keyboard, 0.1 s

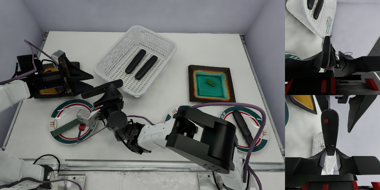R -120 571 326, -50 6 86, 16 -98 16, 35. L -194 535 342, 88 25 40, 22 -97 13, 57. Camera 707, 1 88 47, 100 -1 0

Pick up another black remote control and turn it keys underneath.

R> x35
